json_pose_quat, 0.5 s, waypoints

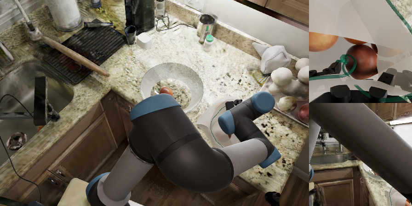R 614 -259 37, 24 11 -96, 86 43 26, 72. Camera 20 -93 1010, 48 18 -86, 36 -93 0
{"arm": {"position": [0.614, -0.259, 0.037], "rotation": [0.072, 0.522, 0.842, 0.111], "gripper": 0.072}}

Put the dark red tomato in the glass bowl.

{"arm": {"position": [0.616, -0.253, 0.031], "rotation": [0.067, 0.519, 0.845, 0.111], "gripper": 0.060}}
